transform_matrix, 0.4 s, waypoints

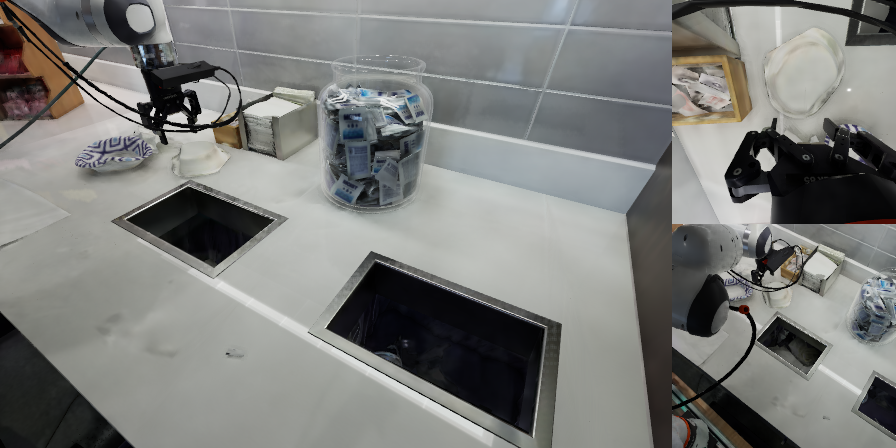R 665 217 47, -1 0 -100, -100 -3 1, 82. Camera 245 -575 381, 64 46 -61, 58 -82 -1
matrix: 0.031 -1.000 -0.006 0.665 -1.000 -0.031 -0.003 0.217 0.003 0.006 -1.000 0.047; gripper: 0.082

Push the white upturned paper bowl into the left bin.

matrix: 0.033 -0.999 -0.001 0.669 -0.999 -0.033 0.001 0.217 -0.001 0.001 -1.000 0.017
